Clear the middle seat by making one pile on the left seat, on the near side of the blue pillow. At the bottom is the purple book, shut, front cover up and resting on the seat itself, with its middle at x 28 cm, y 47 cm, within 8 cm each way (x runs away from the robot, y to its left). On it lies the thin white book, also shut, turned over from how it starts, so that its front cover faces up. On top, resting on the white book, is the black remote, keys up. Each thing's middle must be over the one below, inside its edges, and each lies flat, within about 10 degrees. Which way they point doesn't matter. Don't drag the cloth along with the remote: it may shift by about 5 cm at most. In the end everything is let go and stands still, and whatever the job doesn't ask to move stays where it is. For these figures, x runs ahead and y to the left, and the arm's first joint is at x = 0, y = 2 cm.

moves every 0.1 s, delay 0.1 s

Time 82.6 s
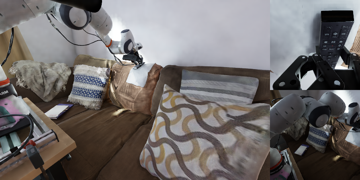C524 R510555519530582549416499554044e428471396

hold
hold
R498494498
R497487496
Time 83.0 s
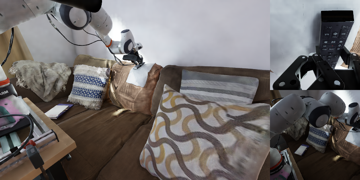C524 R510555519530582549415499553044e428470395

R488477490500497501490
R480466483499495501490
R470461475499491501490
R461458468499489501490
R455461463499487501490
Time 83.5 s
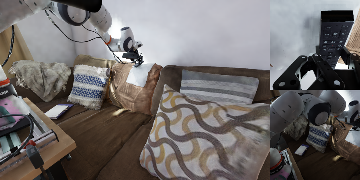C524 R507548517527582551412499548044e429464392

R451464459499486500490
R450468459499486500490
R453472461499488500490
R457475465499489500490
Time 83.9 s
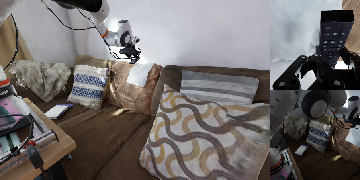C524 R498541510520583553407499536044e429452383

R466480472500493499490
R470482476500494499490
R473484479500495499490
R475484482501495499490
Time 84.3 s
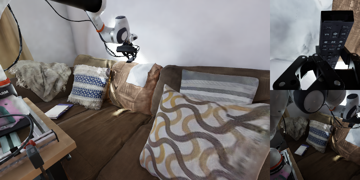C524 R492538505516583553404499529044e429445377

R478484483501496499490
R480484484501497499490
R481485484501497499490
R481485485501497499490
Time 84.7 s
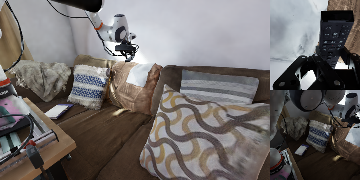C524 R489536502514583553403499526044e428442374

R482485485501497499490
R484486487
R487488489
R488489490
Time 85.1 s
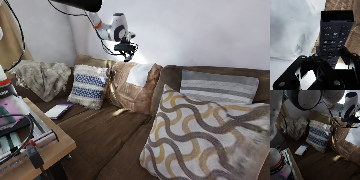C524 R487535501512583554403499523044e428441372

R489490491
R489490491
R489489492
R490491491
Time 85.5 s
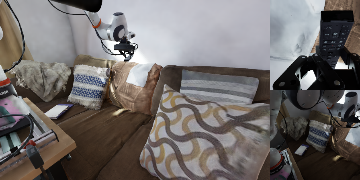C524 R487533501513583555403500524044e427439371

R490496492
R491501494
R494504497
R497505500
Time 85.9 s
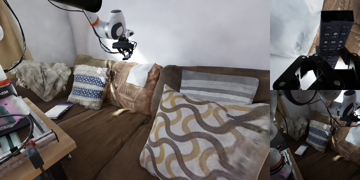C524 R484532498513583554403501523044e425436370

R500503502
R502502503
R503500503
R503500503
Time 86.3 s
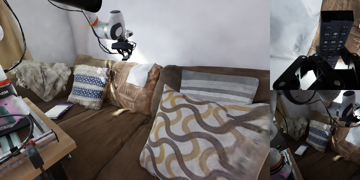C524 R484532498513583554403500523044e425436370

R503500503
R503501503
R503501503
R502501503
R502501503
R502501503
R502501503
R501501503
R500501502
R499500502
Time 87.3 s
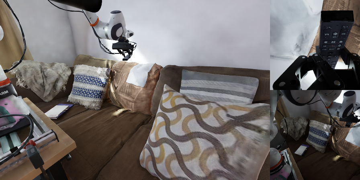C524 R485532498513583555403500524044e426437370

R498500501
R498499501
hold
hold
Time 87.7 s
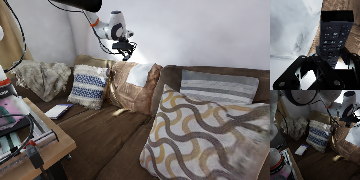C524 R484532499513583555403500523044e426437370

hold
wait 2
R487500492499496500490
R473501485499491500490
R472501485499492500490
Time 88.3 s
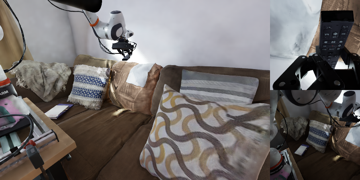C524 R482532499512583555402500521044e426437369

R465503478499490500490
R460503473498489500490
R453502469498487499490
R460501471498489499490
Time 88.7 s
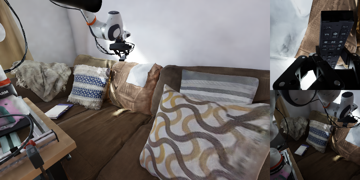C524 R473534497504583556400499510044e427435365

R459503470498489498490
R457505470498488498490
R452506469499487498490
R459505472499489498490
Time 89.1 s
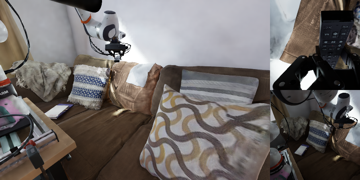C524 R461535492497583555400499497044e426433360

R459507472499489498490
R458509473499488498490
R454510473499487497490
R462508476499489497490
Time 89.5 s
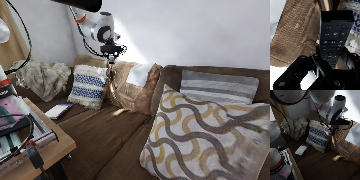C524 R449538487490584554401498485044e426432355

R461510476499489497490
R461511476499488497490
R457513476499486497490
R463511479500489497490
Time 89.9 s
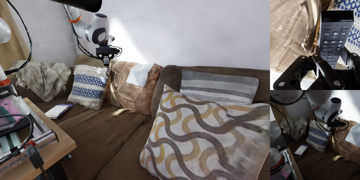C524 R438541482485585551404499473044e426431353

R462512480500488498490
R460514481501488498490
R456516481501486498490
R462513484501488499490
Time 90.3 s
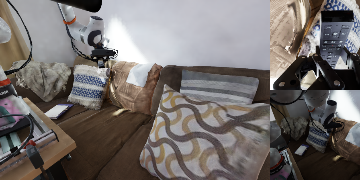C524 R427546478480586547408500461044e426431352

R461514484501488499490
R460515485502487500490
R456518485502486500490
R461515488502488500490
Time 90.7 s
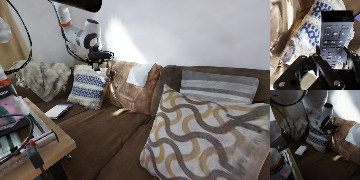C524 R417551474475586544413500450044e427432352

R460517490502488500490
R459519490502487499490
R456523488501486499490
R463519490501489500490
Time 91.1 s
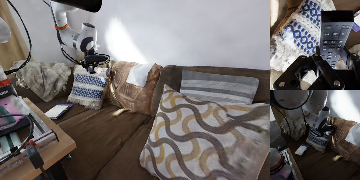C524 R405556472469586540420499440044e429434354

R462520490501488500490
R462522490502487500490
R458525489502486499490
R464521490502489500490
